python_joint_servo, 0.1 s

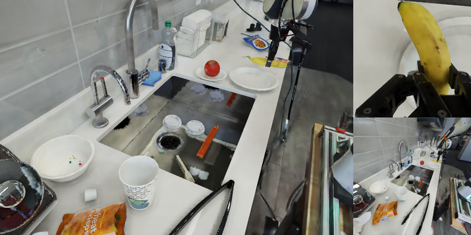R joints -47 28 -8 -113 6 143 -67, 356 -510 254, 0 -3 -100, -11 99 -3, 35. Camera 272 604 695, 35 -71 -61, -88 -48 6
arm.servo_j([-0.823, 0.494, -0.138, -1.971, 0.113, 2.497, -1.173])
arm.gripper.move(0.035)

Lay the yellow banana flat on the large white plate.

arm.servo_j([-0.756, 0.421, -0.149, -2.085, 0.074, 2.554, -1.099])
